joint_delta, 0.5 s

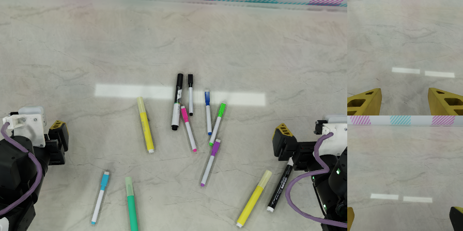R joints 6 88 21 43 0 3, 381 -268 85, 90 9 -42, 8 -100 -3, 93. L joints -9 88 22 35 -14 -6, 370 287 65, 85 11 -51, 11 -99 -3, 45. Camera 149 3 755, 35 1 -94, 4 -100 0

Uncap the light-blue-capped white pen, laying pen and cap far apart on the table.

R623422622148547662500 L360278490175450424488
